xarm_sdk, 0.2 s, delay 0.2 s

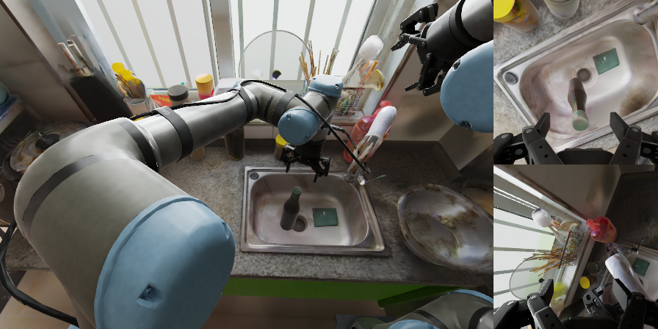R 494 -318 489, 62 0 -78, -74 -34 -58, 87. L 445 -152 148, -12 2 -99, -42 -91 3, 88. Camera 21 -3 747, 61 4 -79, 4 -100 -2
right.set_servo_cartesian([494.2, -318.2, 489.1, -143.3, -12.1, -74.0])
right.set_gripper_position(847)
left.set_servo_cartesian([445.1, -151.8, 148.0, 178.0, 6.6, -25.1])
left.set_gripper_position(850)

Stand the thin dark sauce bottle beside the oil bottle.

right.set_servo_cartesian([494.2, -318.3, 489.1, -143.2, -12.1, -74.1])
right.set_gripper_position(848)
left.set_servo_cartesian([412.0, -142.4, 146.7, 180.2, 9.6, -22.3])
